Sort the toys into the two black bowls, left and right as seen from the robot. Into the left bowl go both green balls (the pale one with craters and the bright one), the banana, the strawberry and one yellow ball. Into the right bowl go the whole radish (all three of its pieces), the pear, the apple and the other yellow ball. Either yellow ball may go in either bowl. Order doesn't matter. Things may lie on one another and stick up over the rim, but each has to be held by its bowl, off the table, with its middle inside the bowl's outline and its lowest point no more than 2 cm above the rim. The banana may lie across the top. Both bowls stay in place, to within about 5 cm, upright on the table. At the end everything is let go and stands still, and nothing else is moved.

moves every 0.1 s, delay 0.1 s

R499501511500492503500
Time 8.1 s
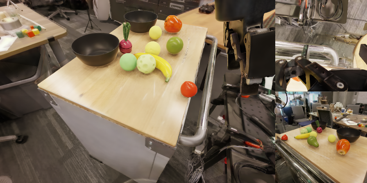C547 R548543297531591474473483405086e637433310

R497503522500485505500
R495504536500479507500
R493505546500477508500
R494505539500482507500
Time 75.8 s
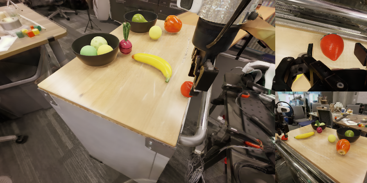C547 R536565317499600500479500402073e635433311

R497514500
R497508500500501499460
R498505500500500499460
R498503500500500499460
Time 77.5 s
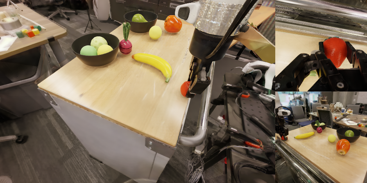C547 R536569317499600500476500403040e632433311

R492463505501510504490
R490456507502514506490
R490453509502516507490
R496463507502511504490
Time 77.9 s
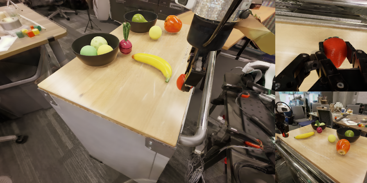C547 R531562318494600501467499406040e634433311

R501475505501506501490
R504485503
R505491502
R505492501
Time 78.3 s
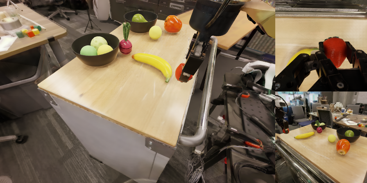C547 R530556319491600502460498408040e639433310

R504492501
R503492501
R502494501
R502496501
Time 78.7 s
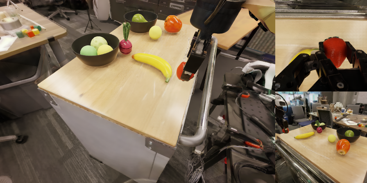C547 R531555319492600502460498409040e640433310

hold
hold
hold
R500502501
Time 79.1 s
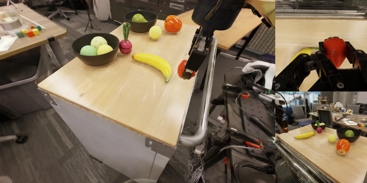C547 R531553319492600502460499408040e641433309

R500502500
R500502500
R500502500
R500502500
R500502500
R500502500
R500502500
R500502500
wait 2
